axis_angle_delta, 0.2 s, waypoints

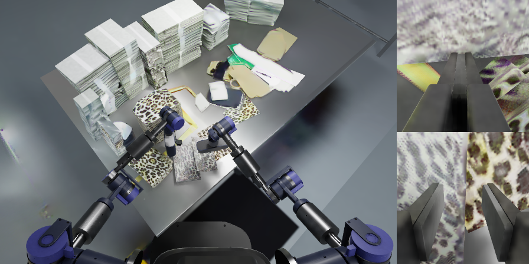R 545 -57 43, 19 -7 -98, 18 -98 11, 28. L 529 158 43, -20 -2 -98, -97 -15 21, 0. Camera 3 47 1310, 46 -2 -89, -1 -100 2

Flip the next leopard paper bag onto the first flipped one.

right position: 0.0 0.0 -0.2; rotation: 0.80 0.17 -0.58 0.2; gripper: 2.7
left position: 0.0 0.0 0.0; rotation: -0.47 0.81 0.36 0.1
